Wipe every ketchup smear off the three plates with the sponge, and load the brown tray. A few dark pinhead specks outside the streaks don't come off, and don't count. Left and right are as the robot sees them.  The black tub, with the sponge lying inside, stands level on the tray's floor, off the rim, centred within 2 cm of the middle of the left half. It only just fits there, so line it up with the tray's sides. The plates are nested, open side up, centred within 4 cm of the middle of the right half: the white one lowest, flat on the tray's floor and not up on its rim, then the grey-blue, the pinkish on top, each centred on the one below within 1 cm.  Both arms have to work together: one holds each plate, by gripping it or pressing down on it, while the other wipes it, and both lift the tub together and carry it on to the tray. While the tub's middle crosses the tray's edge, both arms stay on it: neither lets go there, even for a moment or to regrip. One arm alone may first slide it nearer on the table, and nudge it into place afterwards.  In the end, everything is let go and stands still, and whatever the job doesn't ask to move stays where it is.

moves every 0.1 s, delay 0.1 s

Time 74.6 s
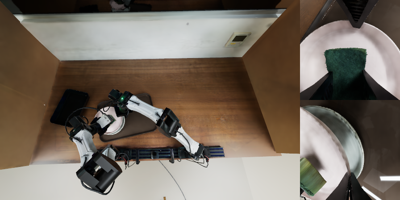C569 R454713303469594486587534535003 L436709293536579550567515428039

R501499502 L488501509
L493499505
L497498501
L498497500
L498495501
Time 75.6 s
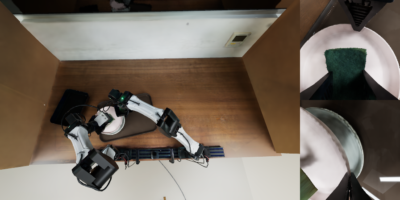C569 R454712304469594487587534536003 L434701294539579547568510427039

R501510500501501499499 L477479487498488500490
R502511499 L476487487498488500490
R506515498500501497499 L471491485499489501490
R507517498499501496499 L468494480498489501490
R507517499499501496499 L465497478497488501490
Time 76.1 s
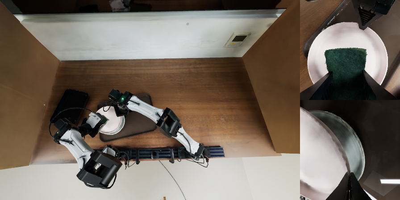C569 R453714304467594488586535536003 L426695287533579551581504441039

R506516499500501496499 L474499485498493502490
R507517498500501496499 L478500487498495502490
R507517499500501496499 L481500487498496501490
R508516498499501496499 L481500487497495500490
R506514499500501496499 L483500489497496501490
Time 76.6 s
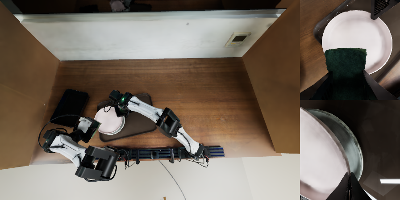C569 R454716304467594488586535536003 L417694281527580553588502452039

R506514499500501496499 L485500491498497501490
R506514499500501496499 L487500492498497501490
R506514499500501496499 L488501493
R507515498499501496499 L489500494498498500490
R507516498499501496499 L489500494498498500490
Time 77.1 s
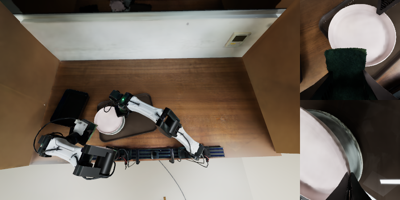C569 R454716305467594489586535536003 L413694278524581553590502457039

R507516498499501496499 L490500494498498500490
R506514498499501496499 L492501495
R507513498499501496499 L494501497
R506513498499501496499 L495501498
R506513498499501496499 L496501498
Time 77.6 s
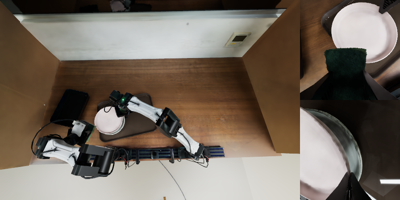C569 R454717304467594488587535536003 L412694277523581554591501459039

R505512499500501497499 L496501498
R504510499 L496501499
R503507499 L497501499
R501503500 L498500499
R500502499
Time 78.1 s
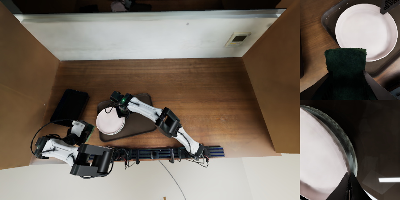C569 R455719304470595489588532536003 L411694277523582553591501458039

hold
hold
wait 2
R500501499499499500528 L488502509500499500490
R499501499500499500528 L476503519500497500490
R499500500500499500518 L468505525500496499490
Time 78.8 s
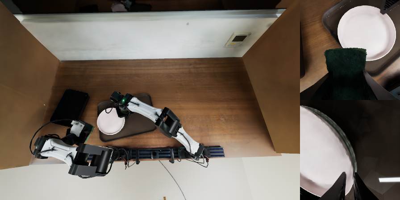C569 R455719304470595489588532535029 L407694278522582552591502458039

L479503521500496498490
L479502523500495498490
L474502526501495499490
L468503531501495499490
L479503523501495497490
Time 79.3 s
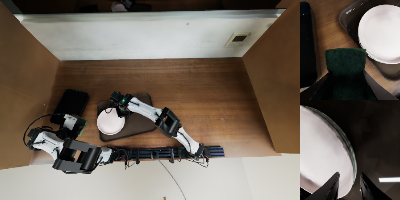C569 R455719304470595489588532535030 L395696287520583552592502462039

L479502524501495497490
L475502528501495498490
L469503533502496499490
R500502499 L480502525501496498490
R501495499 L479502525501496498490
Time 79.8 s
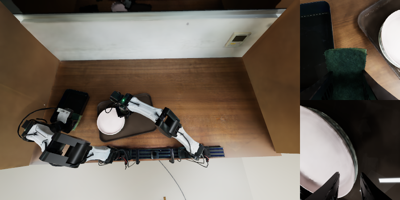C569 R455719304469595489588532536030 L384698294518583553594501466039

R503487500 L475501529502496499490
R502479501 L469504533502496499490
R500481502 L479504526501496498490
R498480502503503501500 L479503526501496498490
R499479500505505500500 L475502529501496499490
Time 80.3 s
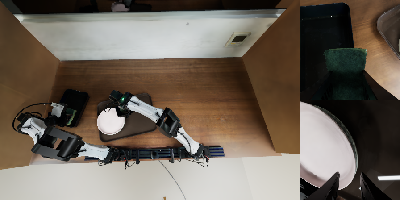C569 R456715304471595488588531536030 L372700303516583554595501470039

R499476500507506499500 L471503532501496499490
R499476501507506500500 L480505526501496498490
R498476504509508501500 L483504523501496498490
R499478506510509501500 L485503521501497499490
R500480506510509501500 L486502521
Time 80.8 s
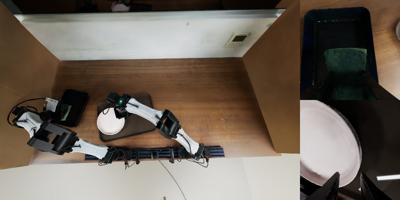C569 R455712302474596493590527534030 L362701311514582555597501474039

R502484504509508500500 L490503519
R505489504507507499500 L493503517500498499490
R506491504506507499500 L495503515
R506492504506506499500 L497503514
R505490503506506500500 L496503514
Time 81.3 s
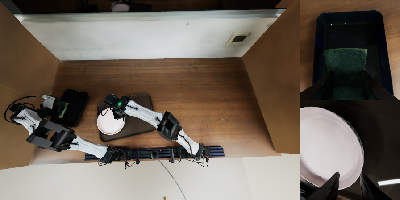C569 R454711302475597501592524532030 L356701316512582556597503476039

R505489503506505500500 L497504513
R505488503505505500500 L498504513500499498490
R505489504505505500500 L501504511
R505489504504505500500 L503503509
R505489504503504501500 L504503508
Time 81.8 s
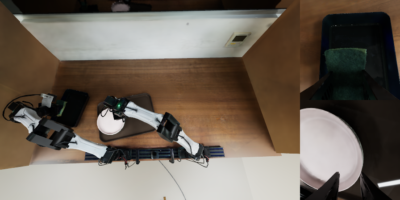C569 R454711302476597505593521530030 L354702317511582556597503477039

R504490503503503501500 L504502508
R502494502 L505503508
L505503508
R501503500 L504503507
R500503499 L502502504
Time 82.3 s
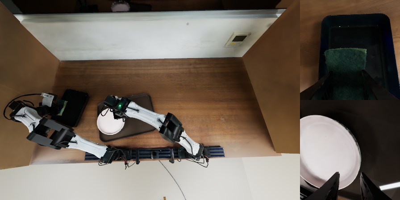C569 R455708302475597508594522528030 L354702319512582556597502477039

R500502499
hold
hold
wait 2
R498510500 L504513504
R497519500 L507528508
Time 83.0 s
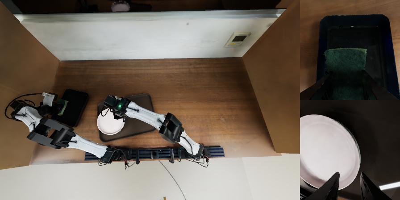C569 R455708303475596509593522528030 L354703320512582556597502477039

R498522499 L512534507
R500522498 L516537505498500496490
R500522498 L513534503498499497490
R501522498498501497500 L511533502498499497490
R502522498498501497500 L511530500497499496490
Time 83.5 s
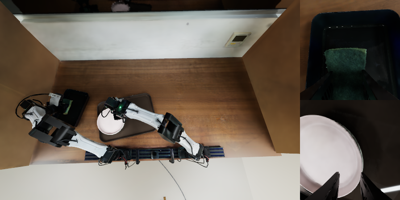C569 R453712303473596509593523528030 L357713323511581558597503476039

R501521499498501497500 L509524499497499497490
R503523499498500497500 L508521497498499498490
R502523499498500497500 L506520497
R503524498498500496500 L506519496
R503522499498500496500 L506519496
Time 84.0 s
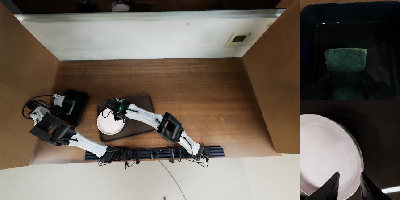C569 R453714303472596510593524528030 L358719324512581557597502477039

R503524499498500496500 L507519496
R503526498498500496500 L507519496
R503525498498500496500 L507517496498500498490
R504524498498500496500 L506514496498500498490
R503522498498500496500 L506511496
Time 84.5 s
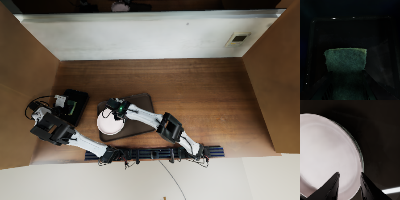C569 R453716303472595510593525528030 L358722324512581557597502477039

R504521498498500496500 L506509497
R503520498498500496500 L505509497
R503519498498500496500 L505509497
R503517499498500496500 L505507497
R502511499498500497500 L503505498
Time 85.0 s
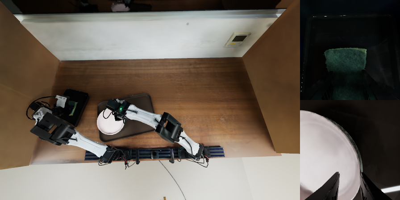C569 R453719302474596509593523528030 L359724324512581557597501477039

R501504500 L502503498
R499498501 L502502498
R497494502 L501502499
R497494502 L501501499
R497494502
